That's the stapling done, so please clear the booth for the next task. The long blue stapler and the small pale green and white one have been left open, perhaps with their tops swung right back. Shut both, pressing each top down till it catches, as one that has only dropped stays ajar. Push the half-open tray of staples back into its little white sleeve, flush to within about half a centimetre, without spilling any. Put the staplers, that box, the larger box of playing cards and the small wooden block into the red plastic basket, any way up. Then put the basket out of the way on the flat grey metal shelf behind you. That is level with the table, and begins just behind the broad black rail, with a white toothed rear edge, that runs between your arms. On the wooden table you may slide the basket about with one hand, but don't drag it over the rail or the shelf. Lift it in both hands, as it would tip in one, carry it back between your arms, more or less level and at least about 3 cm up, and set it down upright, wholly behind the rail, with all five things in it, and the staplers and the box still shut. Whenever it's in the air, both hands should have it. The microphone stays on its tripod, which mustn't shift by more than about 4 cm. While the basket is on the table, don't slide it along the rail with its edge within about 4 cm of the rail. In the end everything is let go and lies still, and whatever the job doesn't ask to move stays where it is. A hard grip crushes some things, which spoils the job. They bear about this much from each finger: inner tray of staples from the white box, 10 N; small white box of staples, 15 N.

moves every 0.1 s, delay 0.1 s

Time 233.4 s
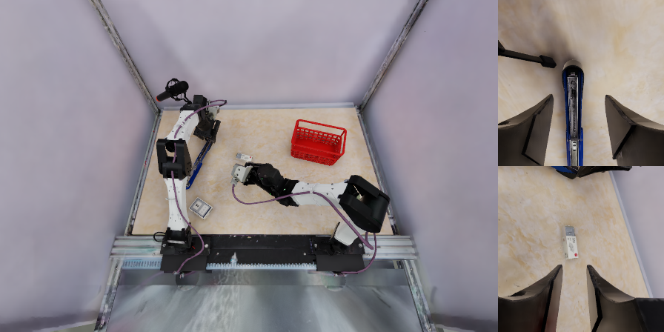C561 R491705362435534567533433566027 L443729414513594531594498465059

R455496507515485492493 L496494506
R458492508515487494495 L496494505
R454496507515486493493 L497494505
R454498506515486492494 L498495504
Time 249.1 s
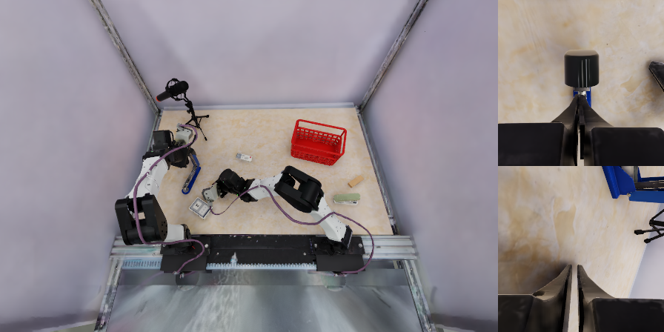C561 R458739365431557545471422555007 L426712373520579558594501466000

R498496500
R498496500
R501480499499501501500 L501476499503500498514
R504464498498503502500 L502452499506499496510
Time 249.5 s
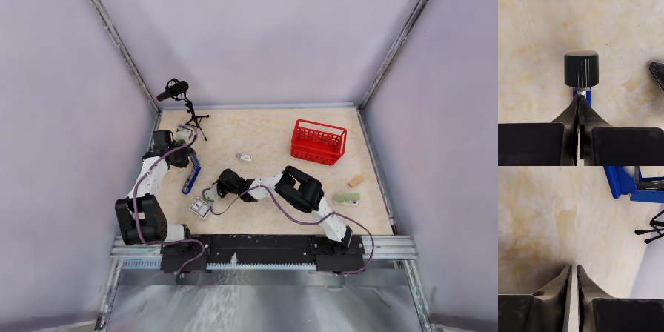C561 R459739364432558545471422555007 L426712373521579558594501466000

R508448498497505503500 L505431504510499494508
R509433501498508506500 L505411513516499494500
R500434507502508510500 L504429512514499495500
R502432510503510514500 L508456519511499496500
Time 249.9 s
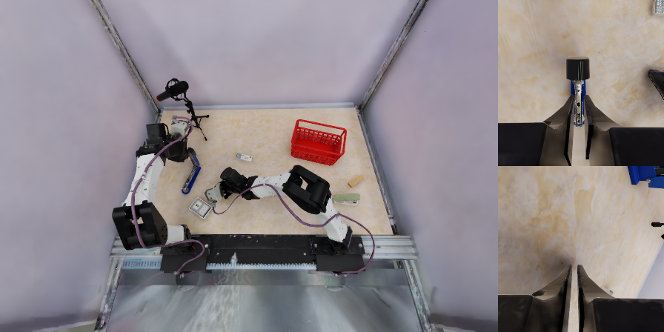C561 R466736360439568540465431563007 L428697375524573564594499466010

R508438511504513515500 L511481527507499496500
R517441510502515514500 L514488539508499497500
R509443512504513515500 L511485539509500498500
R512444514505515516500 L507488537511499499500
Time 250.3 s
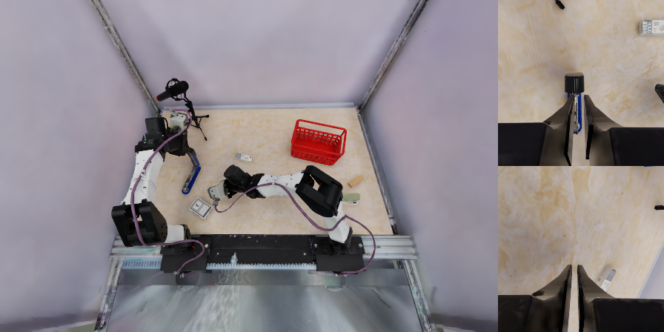C561 R473730357442571540469436570007 L431694380527571565594495466010

R518449514504518517500 L503491532512498500500
R529456512503520516500 L503498532513499501500
R518455515504517516500 L503500526510499501500
R516453516505518517500 L501510518507499501500
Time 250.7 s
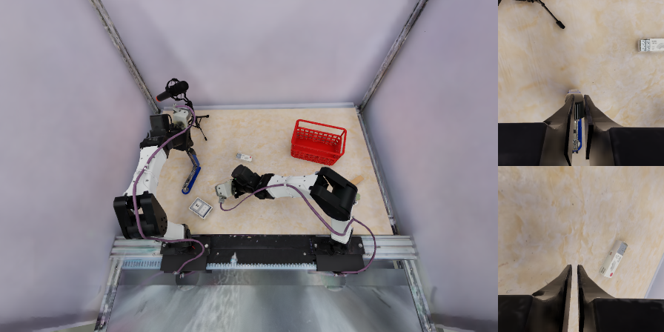C561 R484727354446573542478440577007 L433695387528566569594495466010

R517454516505519517500 L498512512506499502500
R526457513503521516500 L498515509506499502500
R517458516505517516500 L498510509506499502500
R516457517505518516500 L498500511506499502500
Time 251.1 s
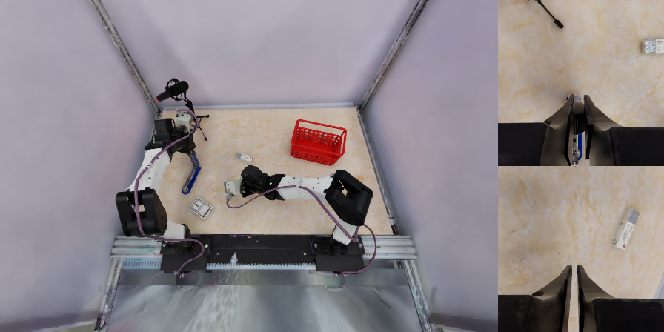C561 R495724352451575545490444582007 L433702388529566570594495466010

R518460515505518516500 L498496510505499502500
R526463512503520515500 L498495508504499502500
R531462512503521515500 L496498502504499502500
R531460513503522516500 L494501497504499502500
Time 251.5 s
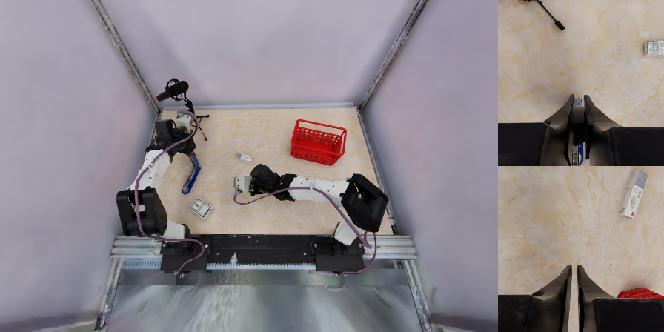C561 R506722350455576547503449586007 L433702388529565571594495466010

R531463513503522515500 L493505491504499502500
R532466512502522514500 L491502485503499502500
R532467512502522513500 L490497483504499502500
R532469511502521513500 L488492484505500502500
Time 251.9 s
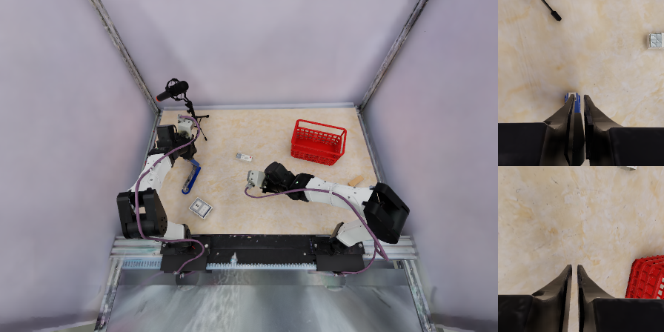C561 R520719348461578549521456587007 L433707385528566570594495467010

R533470511502521512500 L488492481503500503500
R533472510502520512500 L488494479501501503500
R533473509501520512500 L488496475498502504500
R518475511504514511500 L491498479498502503500
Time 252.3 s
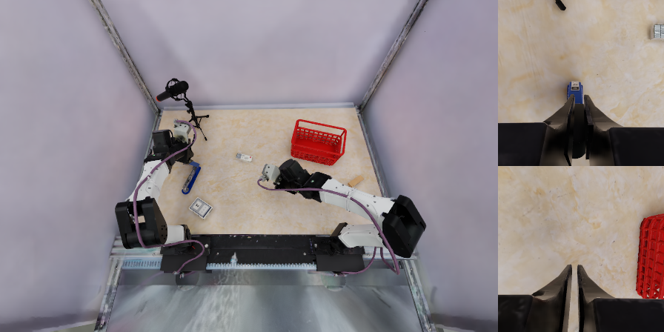C561 R535716346469580551539463584007 L430707380527565571595496468010

R518476511503513511500 L492502476495502504500
R520477511503513510500 L492505473493502504500
R528477510502515511500 L490507469491502504500
R521477513505513510500 L490505473493501504500
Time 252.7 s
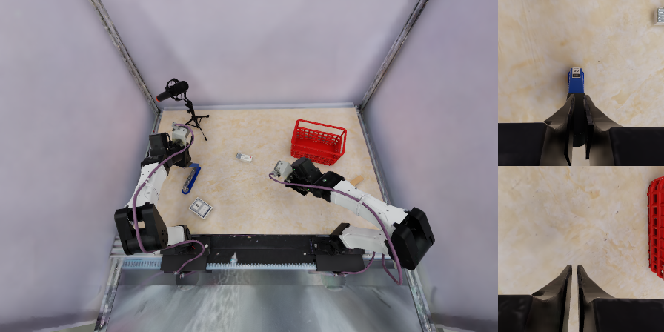C561 R546715344473584548552470580007 L428707374526569568595497468010

R521478512505512509500 L490507471492501504500
R523480512505511508500 L490510469491502505500
R530481511503513508500 L488512466489501506500
R524480514506511508500 L489510471490501505500
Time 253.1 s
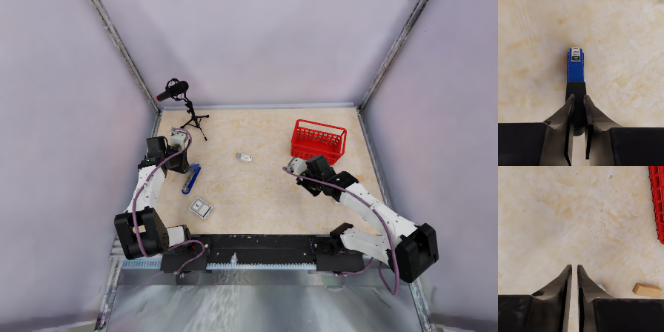C561 R559714341478586546566479572007 L425710366524575561595496468010

R523480513506509507500 L490513473491501505500
R525482514506508506500 L489516475492501506500
R533482514505509505500 L488520474492501506500
R527482517507506504500 L489515479494500506500
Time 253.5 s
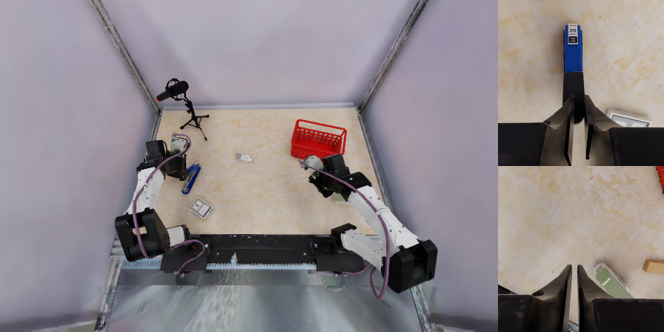C561 R568714338480588543576486564007 L424715361524580555594494467010

R527482517508504503500 L490512484497500505500
R529481518509504503500 L491510489499500505500
R537481518509505502500 L491511490500500504500
R532479522510504501500 L490508495501500504500
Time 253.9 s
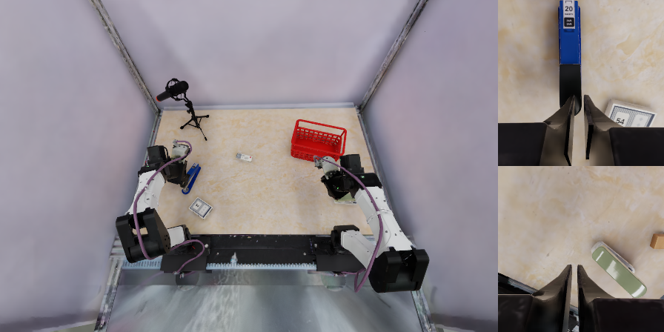C561 R580716333482591537585496552007 L423721355523584549594493467010

R533479522511502499500 L490507497502500504500
R537479524511502499500 L491508497502501504500
R545481523510504498500 L492511495502501504500
R541481525510502497500 L493509495502501504500
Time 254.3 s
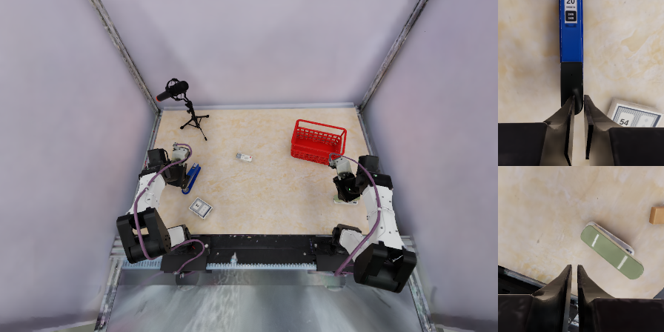C561 R588716331482592535590501544007 L422723354522584550594494468010

R542482524510501495500 L493509495502501503500
R546483523510501495500 L492508497503501503500
R554484521509504494500 L492510497503500503500
R549484523510502493500 L493509497502501503500
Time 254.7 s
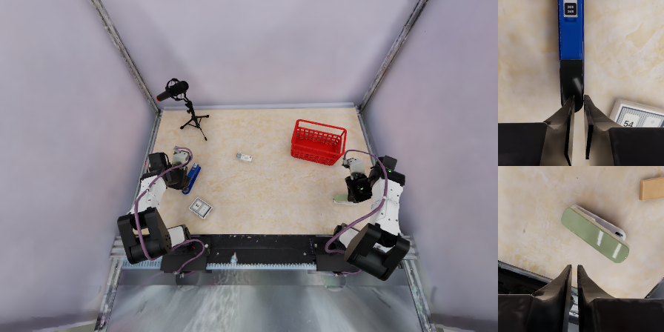C561 R597716329481593532594507535007 L422727353522584550594495468010

R536484525511498491500 L494505498501501503500
R524483527512495490500 L494502498
R521481528514494489500 L495502498
R521481528514495489500 L495502498
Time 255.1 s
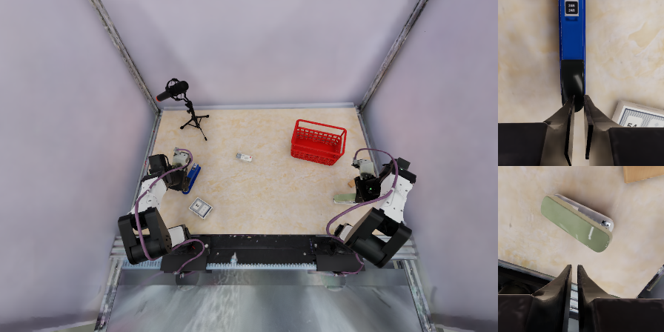C561 R603718328480594529595511530007 L422728353522583551594496467010

R521481528513496490500 L496487498
R521481528513496490500 L497472498
R519484526512497491500 L498464498
R515490520510498492500 L509460505500499501537
